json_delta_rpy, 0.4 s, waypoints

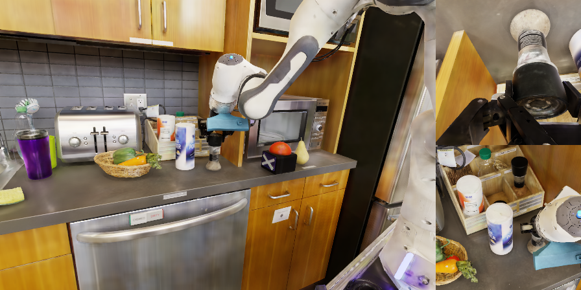R 641 113 127, 48 -26 -84, 47 88 0, 57. Camera -50 658 367, 74 -60 -29, -62 -79 5

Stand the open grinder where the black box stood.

{"arm": {"position": {"x": 1.2, "y": 1.2, "z": -1.7}, "rotation": {"roll": -0.4, "pitch": 0.0, "yaw": 0.3}, "grip": 0.19}}
